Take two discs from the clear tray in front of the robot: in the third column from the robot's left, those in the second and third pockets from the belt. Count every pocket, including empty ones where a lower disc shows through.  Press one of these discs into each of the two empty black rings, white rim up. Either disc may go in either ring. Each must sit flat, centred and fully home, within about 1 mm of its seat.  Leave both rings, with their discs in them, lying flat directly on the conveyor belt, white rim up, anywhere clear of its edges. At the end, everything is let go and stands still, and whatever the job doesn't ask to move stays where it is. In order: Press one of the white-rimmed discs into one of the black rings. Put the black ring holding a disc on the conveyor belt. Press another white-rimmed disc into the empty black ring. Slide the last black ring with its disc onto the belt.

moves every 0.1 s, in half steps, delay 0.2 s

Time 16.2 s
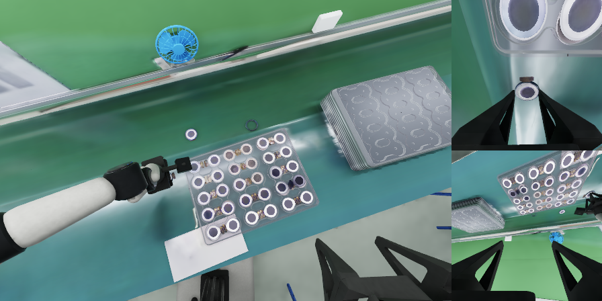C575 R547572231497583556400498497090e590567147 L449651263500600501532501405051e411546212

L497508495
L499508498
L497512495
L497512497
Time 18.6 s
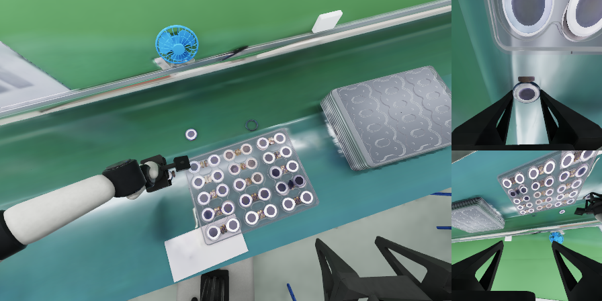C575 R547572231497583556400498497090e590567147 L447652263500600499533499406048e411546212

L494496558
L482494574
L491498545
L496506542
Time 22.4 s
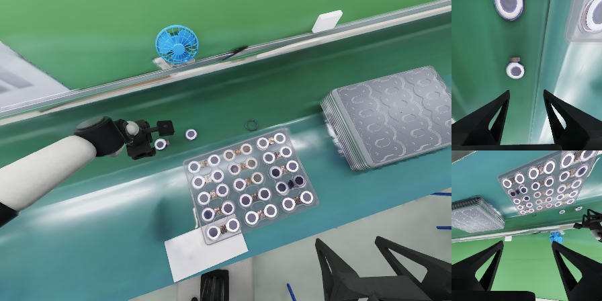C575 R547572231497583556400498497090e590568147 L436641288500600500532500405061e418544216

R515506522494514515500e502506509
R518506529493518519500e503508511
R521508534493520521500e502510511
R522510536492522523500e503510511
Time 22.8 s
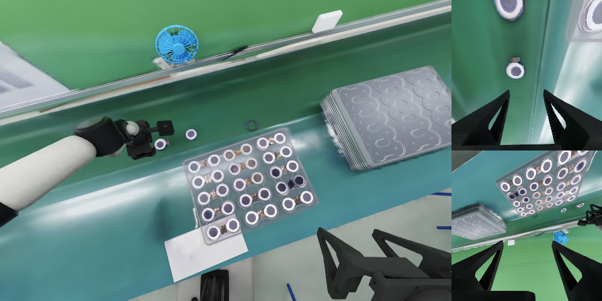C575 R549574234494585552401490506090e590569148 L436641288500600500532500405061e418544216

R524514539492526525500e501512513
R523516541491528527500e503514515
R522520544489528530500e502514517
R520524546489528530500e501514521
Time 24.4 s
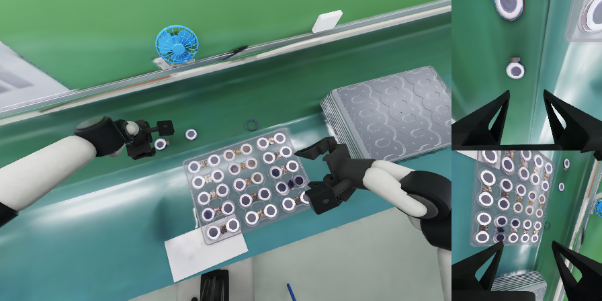C575 R549609264456588519456460581090e589580167 L436641288500600500532500405061e418544216

R437546512477510509500e487504538
R435542505478508505500e487500538
R436540501481506504500e488498534
R439536496483504502500e488498532
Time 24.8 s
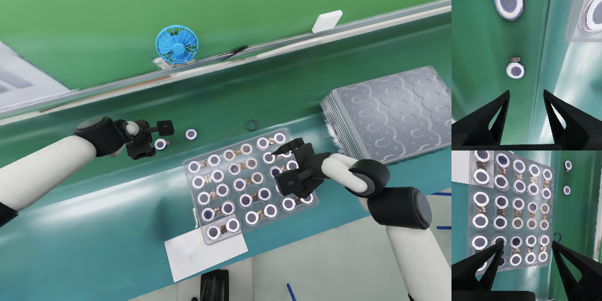C575 R536621265451587506465474590090e587581174 L436641288500600500532500405061e418544216

R443534490484504498500e487498530
R446532487484504496500e487496528
R450528486486502497500e488494526
R458524486489500495500e490494524
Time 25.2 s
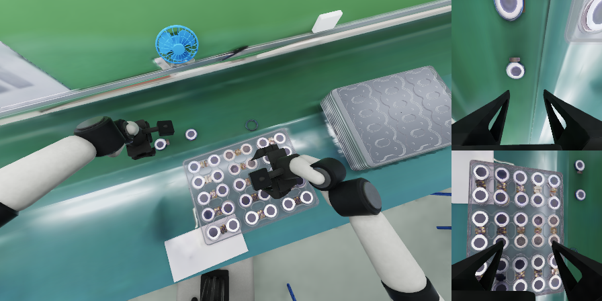C575 R524630262451587494467488594090e585581180 L436641288500600500532500405061e418544216

R466520488491500494500e491494520
R472516489493500496500e492494517
R478514490497500497500e495496513
R485510494497500495500e496496509
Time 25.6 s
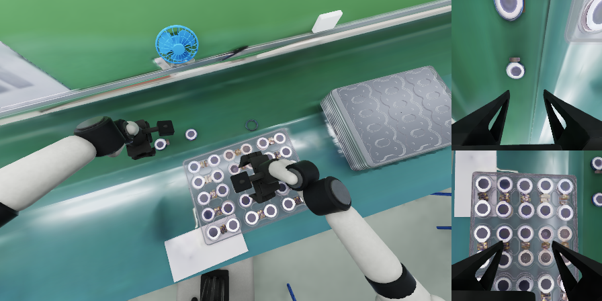C575 R516635258453587486467497594090e583580184 L436641288500600500532500405061e418544216

R490504498e497498505
R495498503e499498504
hold
hold
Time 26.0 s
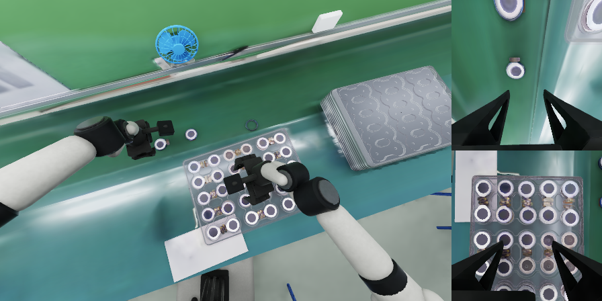C575 R512637256455588484467500594090e582580186 L436641288500600500532500405061e418544216

hold
hold
R500514500500502500462
R500524500500502500462
R500528500500500500477
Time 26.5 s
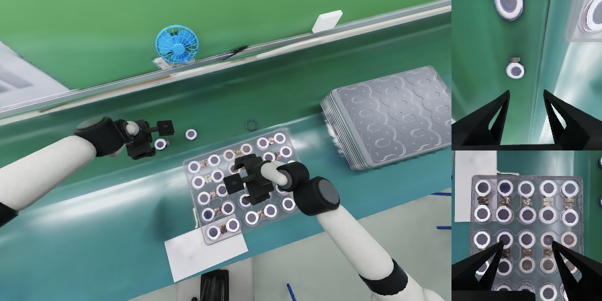C575 R512638256455588484467500594083e582580186 L436641288500600500532500405061e418544216

R496516499
R495514497
R495514497e501496502
R497518495e501494502
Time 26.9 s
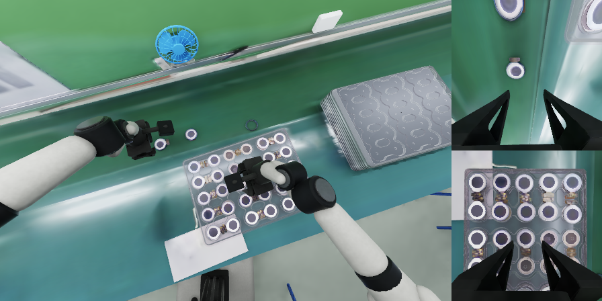C575 R513641257456589485467500594052e581581187 L436641288500600500532500405061e418544216

R499516496
R501506506
R501506506
R499504504
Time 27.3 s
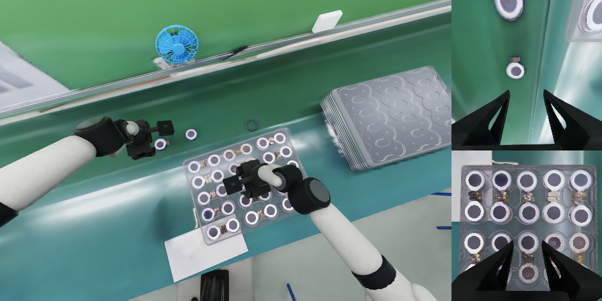C575 R512645256456588483467502594052e580581187 L436641288500600500532500405061e418544216

R497502503
hold
hold
hold
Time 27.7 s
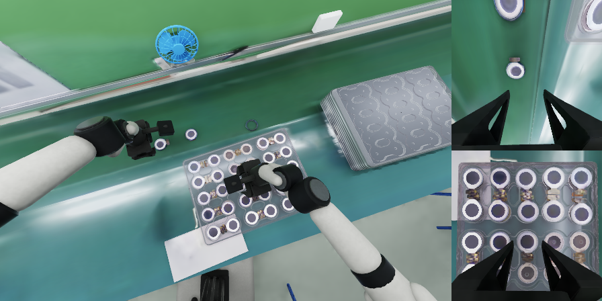C575 R513645256456588483467501594052e580581187 L436641288500600500532500405061e418544216

hold
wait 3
R499502498
R495504495
R495504495
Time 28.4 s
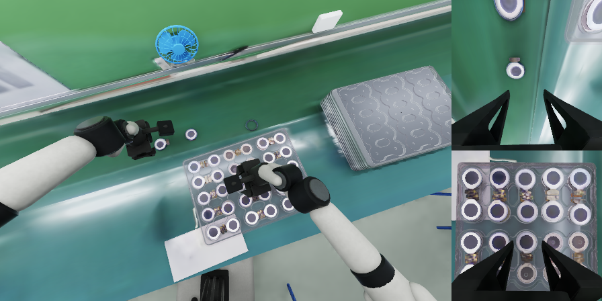C575 R512645257456588484467501594052e580581187 L436641288500600500532500405061e418544216

R496506493
R496510493
R496512493
R496512493
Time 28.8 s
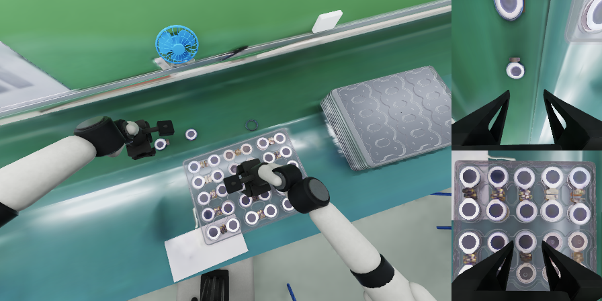C575 R512646257456589485467500594052e580581187 L436641288500600500532500405061e418544216

R496510493
R497510495
R497510495
R498508493
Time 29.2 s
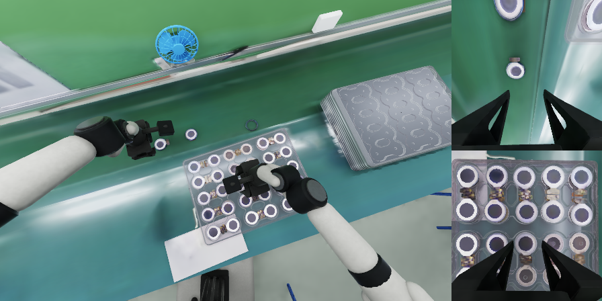C575 R512647257456589485467499594052e580582187 L436641288500600500532500405061e418544216

R498508493
R498506493
R499506494
R498504493
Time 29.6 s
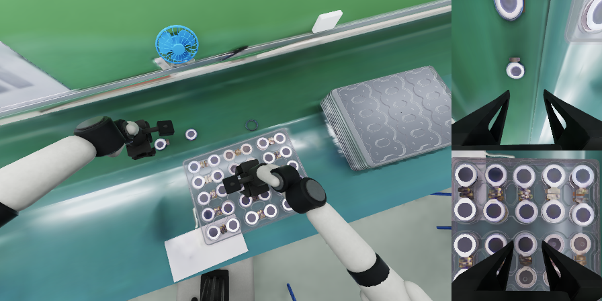C575 R512648257456589485467499594052e579582187 L436641288500600500532500405061e418544216

R498504493
R499504496
hold
hold
hold
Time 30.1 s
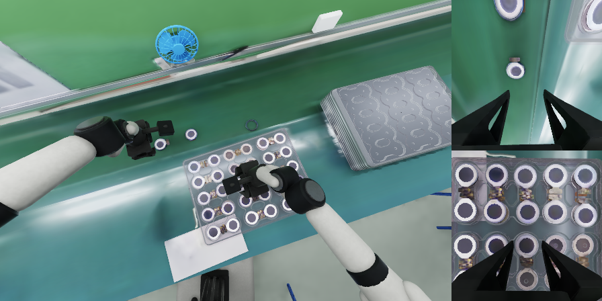C575 R512648256456588485467500594052e579583187 L436641288500600500532500405061e418544216

hold
R499500498
hold
R499502498
hold
R500502500
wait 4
R500500500500500500483
R500500500500500500483
R500500500500500500491
R500500500500500500494
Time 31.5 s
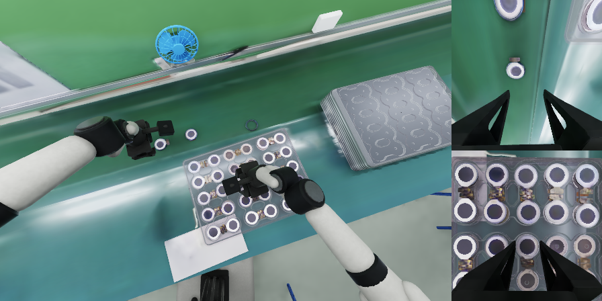C575 R511649256456588484467500594043e579583186 L436641288500600500532500405061e418544216

R500500500500500500494
R500500500500500500494
R500488500500500500504
R500476500
R501454502500510500500
R505442505500522500500
R511450531502532500500
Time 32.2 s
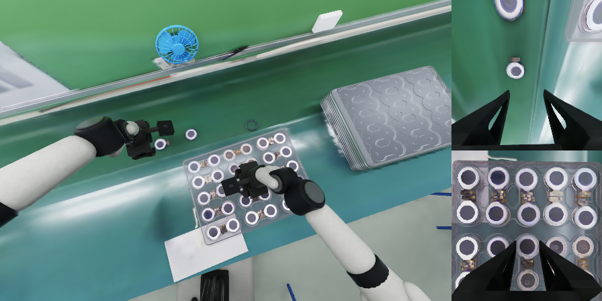C575 R511647255455588484468501595041e580582186 L436641288500600500532500405061e418544216

R519462556502536499500
R519476566500538500500
R512478571501538502500
R513484573504538501500
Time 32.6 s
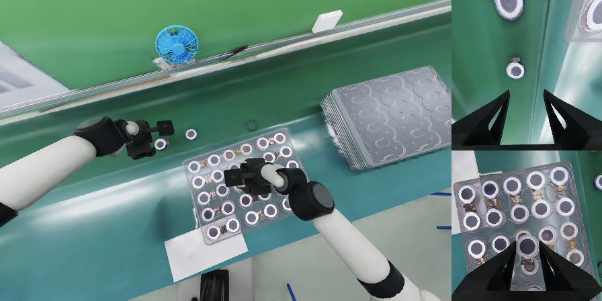C575 R513640260454588493489502599041e581580186 L436641288500600500532500405061e418544216

R514486571502536500500
R513486573502538500500
R515484574504538501500
R513484573504536501500
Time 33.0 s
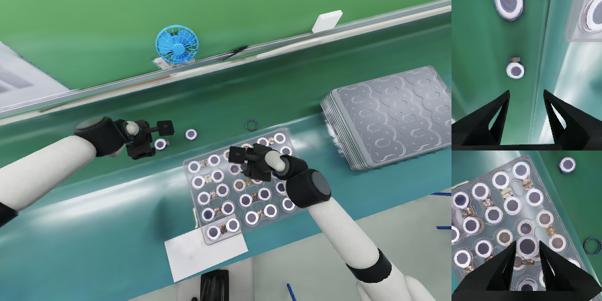C575 R516639272453588505515503599041e577583190 L436641288500600500532500405061e418544216

R515488574502538500500
R515486576504538501500
R511484573504538501500
R514486571504538501500
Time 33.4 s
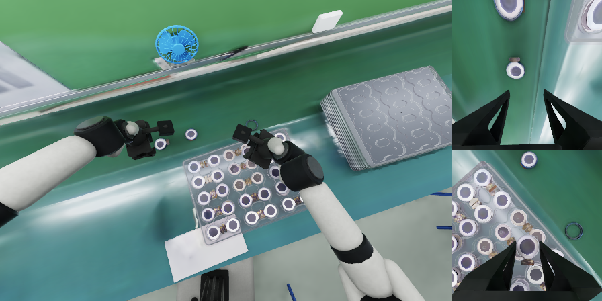C575 R519639285457589517541502591041e570587196 L436641288500600500532500405061e418544216

R511486573504536501500
R513488573502538500500
R511490573501538502500
R510496570503534503500
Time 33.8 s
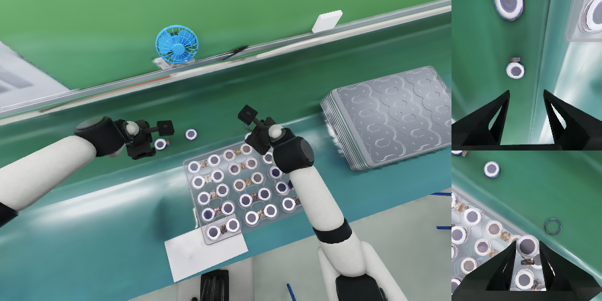C575 R523640298464589528564501577041e561589202 L436641288500600500532500405061e418544216

R508502562504526501500
R502500542501516502500
R499504531501506502500
R502508525
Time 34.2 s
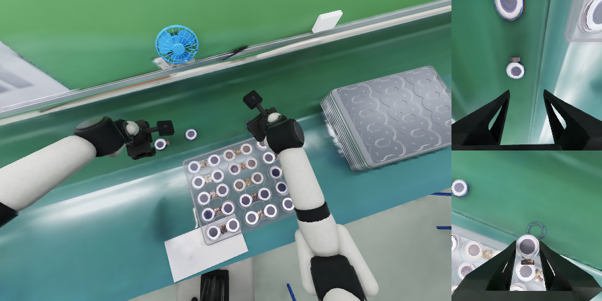C575 R525643309471589535579501562041e551589209 L436641288500600500532500405061e418544216

R505512520
R506510518
R504502519
R502494517
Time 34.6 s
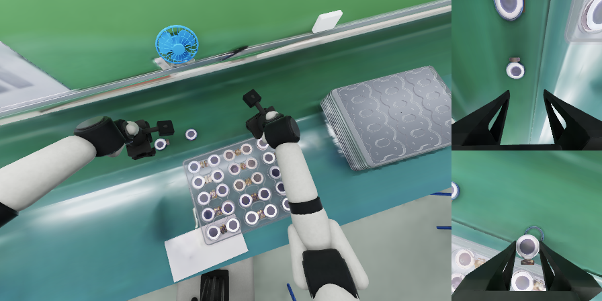C575 R525647313471589535579502561041e547588212 L436641288500600500532500405061e418544216

R501494513
R504496509
R504502507
R502504507
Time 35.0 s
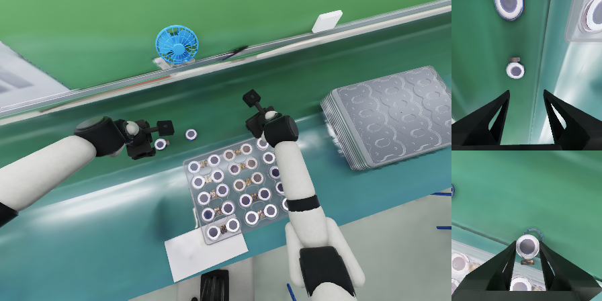C575 R525648314471589536579502561041e545588213 L436641288500600500532500405061e418544216

R503502505
R502496507
R502496507
R503496505
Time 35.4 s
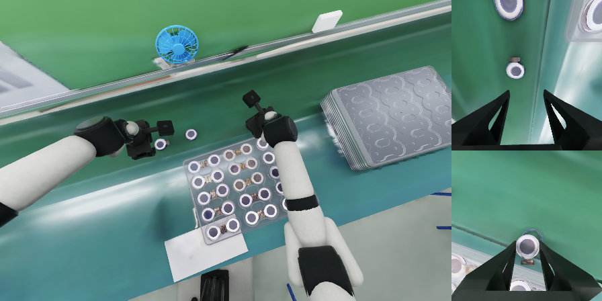C575 R525649314471589536579501561041e545588213 L436641288500600500532500405061e418544216

R502494507
R502492507
R503492505
R503494503
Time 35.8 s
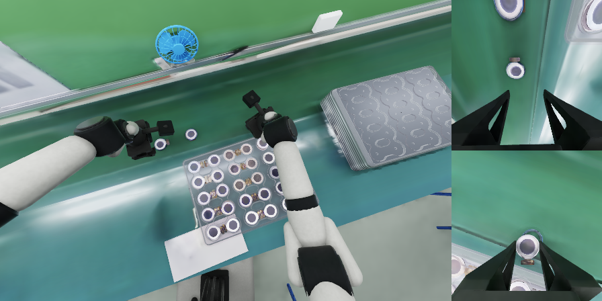C575 R525650314471589536579501561041e545588213 L436641288500600500532500405061e418544216

R503496503
hold
hold
hold
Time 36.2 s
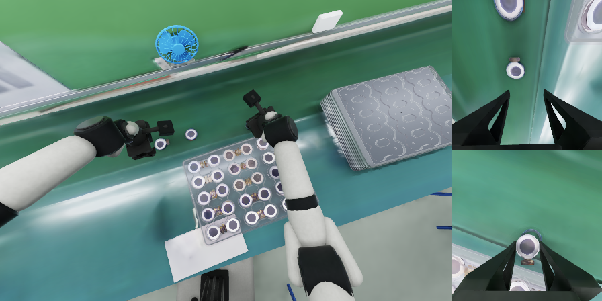C575 R526650315471588536580501561041e544588213 L436641288500600500532500405061e418544216

R502506507
R503512513
R503514513
R497510512
R495506511
R496508507
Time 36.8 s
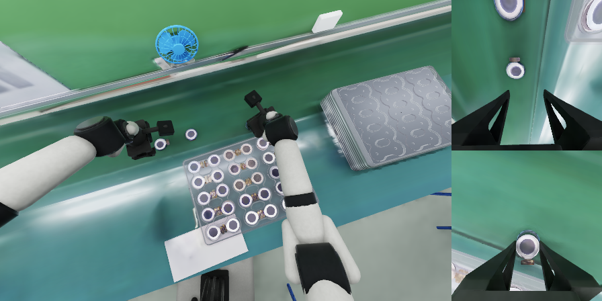C575 R527652316471589536580502560041e543586215 L436641288500600500532500405061e418544216

R497508503
R498508501
R500508502
R500510502
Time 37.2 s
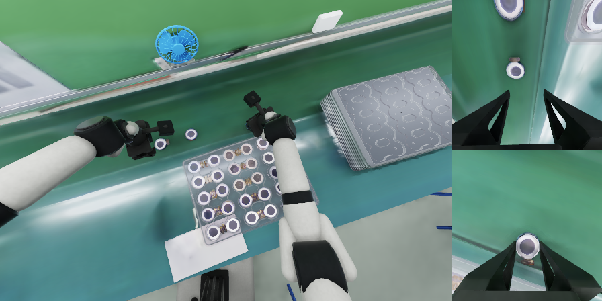C575 R527654317471588537580502561041e541585216 L436641288500600500532500405061e418544216

R498504501
hold
R500500500500500500514
R500502500500500500513
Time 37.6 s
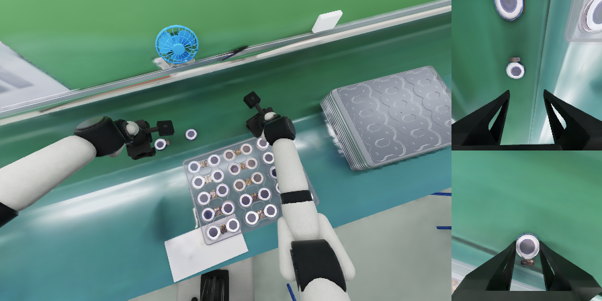C575 R527656317471588537580501561041e540585216 L436641288500600500532500405061e418544216

R500502500500500500510
hold
hold
hold
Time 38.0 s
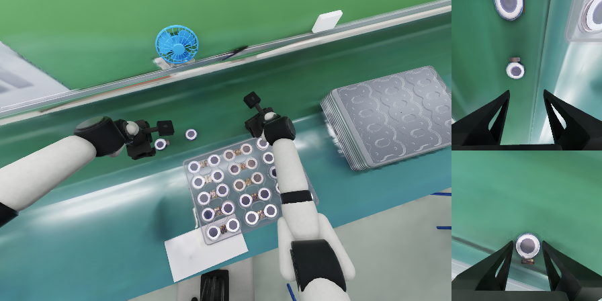C575 R527656317470588537580501561053e540585216 L436641288500600500532500405061e418544216

hold
R500494500
R500488500
R499486498
R503488497
R499496494
R498502493
R496504493498500501477
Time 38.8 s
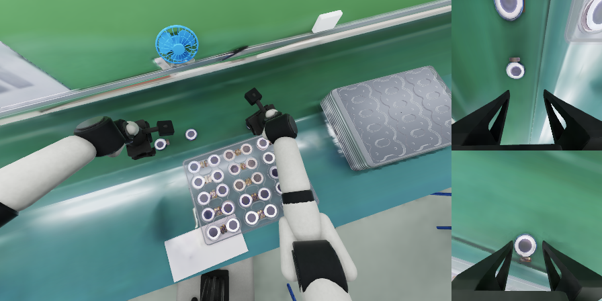C575 R527652319472588539580500560054e541585216 L436641288500600500532500405061e418544216

R496506493498500501477
R495506495498498501488
R497508495
R497512495
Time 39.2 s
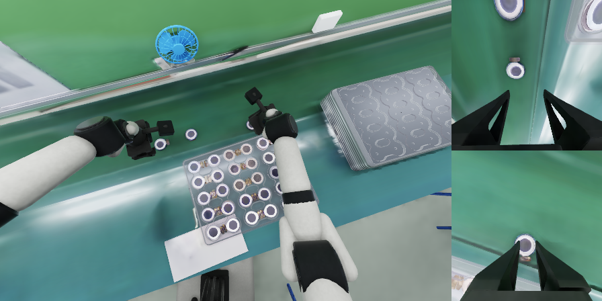C575 R527652319472588539580500560029e541585216 L436641288500600500532500405061e418544216

R495516497
R497516497
R494514499
R498510500
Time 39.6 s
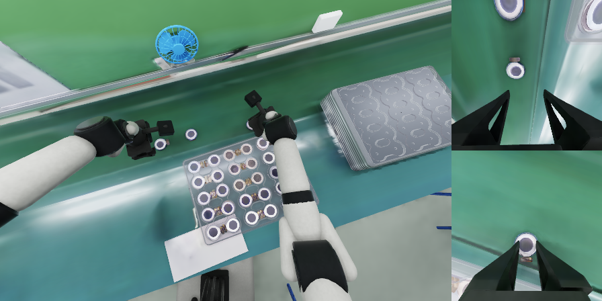C575 R527655318471588537580501560030e541585216 L436641288500600500532500405061e418544216

R501514496
R503514495
R503516495
R504518493
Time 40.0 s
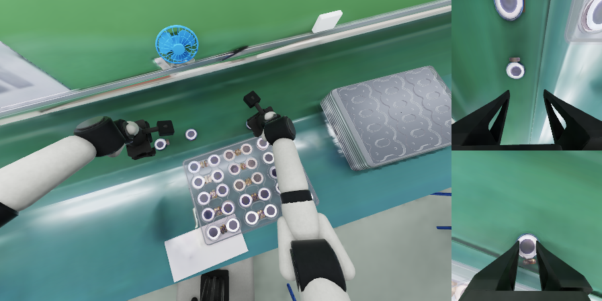C575 R527655318470588537579501561030e540585217 L436641288500600500532500405061e418544216

R504518491
R504510493
R503502495
R501496496
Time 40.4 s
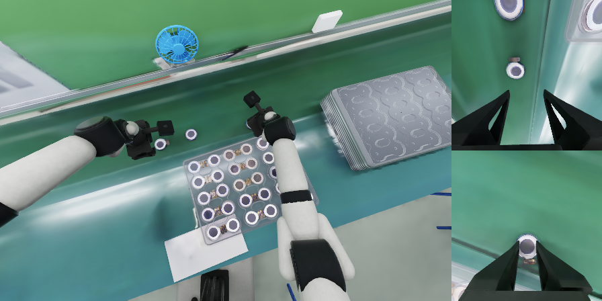C575 R527656319470587538579500561030e540585217 L436641288500600500532500405061e418544216

R499492498
R500490500
R500490498
R499494496498500500532
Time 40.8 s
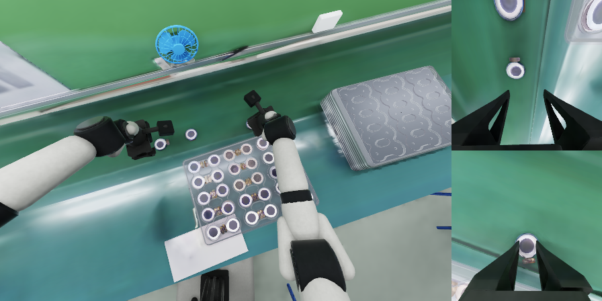C575 R527655318471588538580501560030e540585217 L436641288500600500532500405061e418544216

R497500495498500500532
R497508495498500500519
R497512495
R499510498
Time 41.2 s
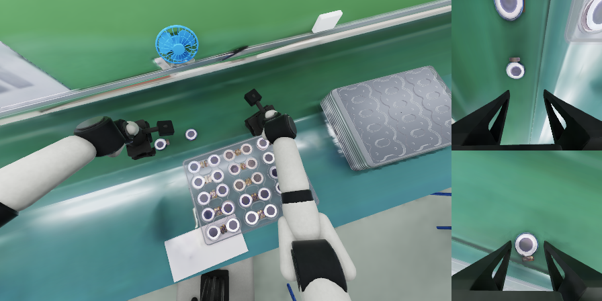C575 R527653319472588538580500560060e540585216 L436641288500600500532500405061e418544216

R496510499
R496512499
R498508500
R502506500
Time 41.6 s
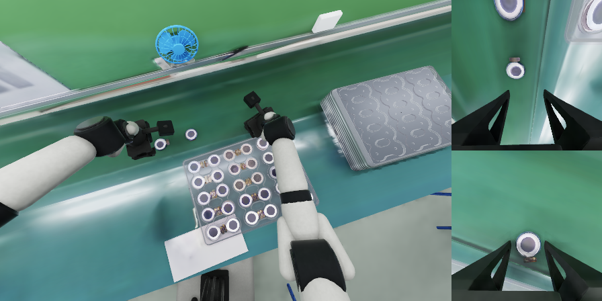C575 R527656318471588537580501560061e540585217 L436641288500600500532500405061e418544216

R501504502
hold
hold
hold
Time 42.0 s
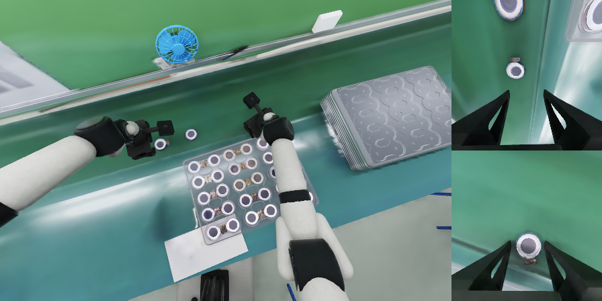C575 R527657318471588537580501560061e539585217 L436641288500600500532500405061e418544216

hold
R502500500
R501498502
R501498502500500500480
R502500500500500500480
R498500500500500502490
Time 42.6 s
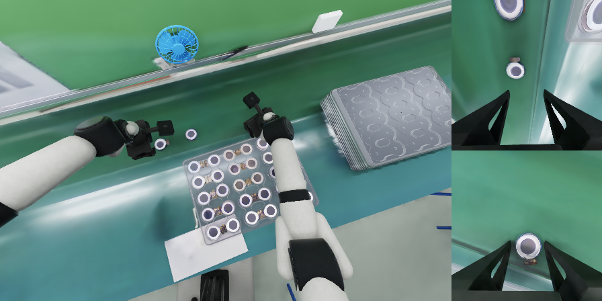C575 R527657318471588537580501560056e539584217 L436641288500600500532500405061e418544216

R498500500500500502493
R500500500500500502493
R498500500500500500493
R494492501
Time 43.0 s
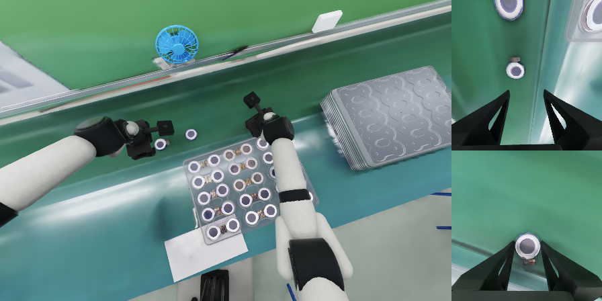C575 R527657318471588537580501560048e539584217 L436641288500600500532500405061e418544216

R487484501
R468484505
R448492504
R445500505
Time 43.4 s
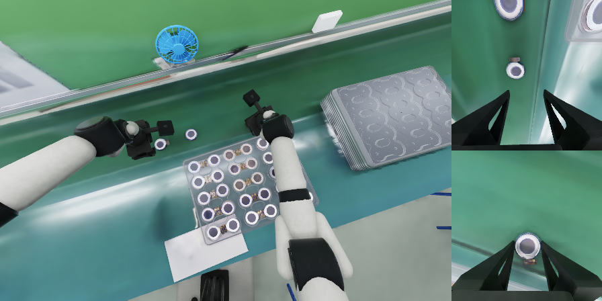C575 R526655319472588538580500559048e539584217 L436641288500600500532500405061e418544216

R448502504
R470502505
R482500508
R492502506
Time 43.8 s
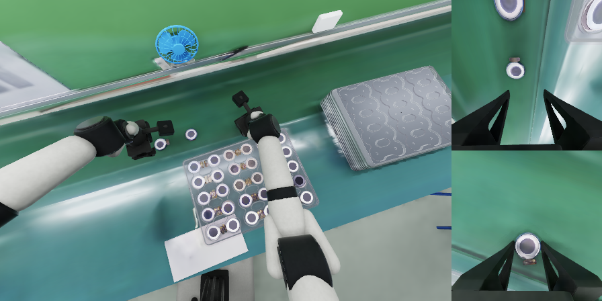C575 R516656318471588536580502560048e534584219 L436641288500600500532500405061e418544216

R497500505
R499500504
hold
R501500502500500500514
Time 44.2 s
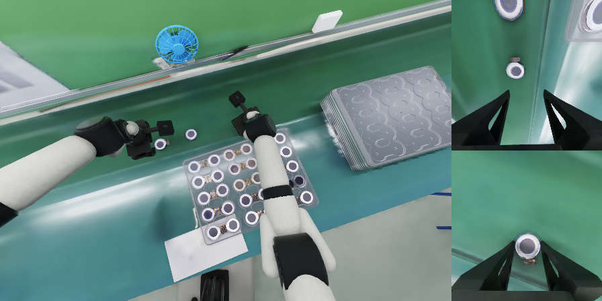C575 R515657319471588537580501560048e532582219 L436641288500600500532500405061e418544216

R501500502500500500514
R502488500500500500511
R502474500
R505448489
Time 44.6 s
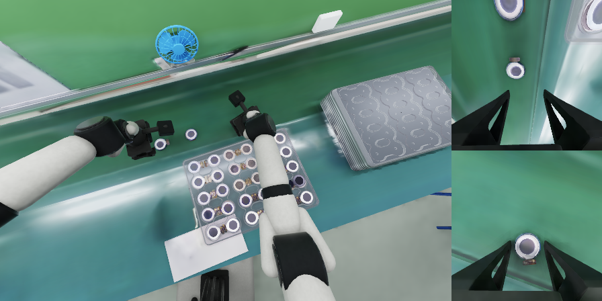C575 R514657319471588537580501560060e531582220 L436641288500600500532500405061e418544216

R508434475
R517442455
R526454443
R521478446
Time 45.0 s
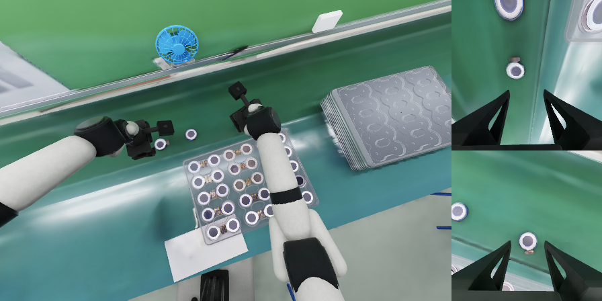C575 R515643318471587539580499560061e539586216 L436641288500600500532500405061e418544216

R515488463
R505498479
R498504489
R496506493
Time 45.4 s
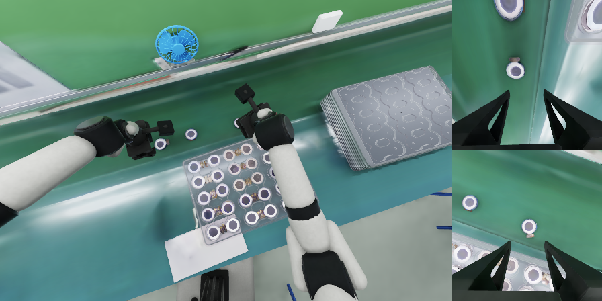C575 R519636311472588539581499559061e547589211 L436641288500600500532500405061e418544216

R494506492
R494506492
R495506495
R497504497
hold
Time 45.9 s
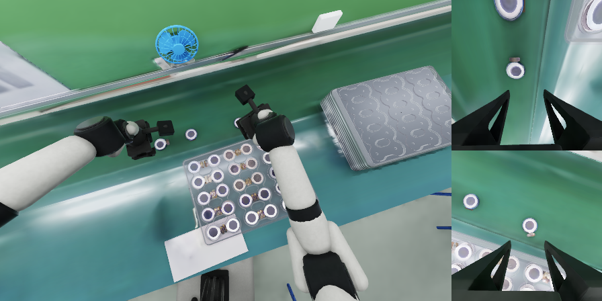C575 R519637310472588539580500560061e548590210 L436641288500600500532500405061e418544216

hold
hold
hold
hold
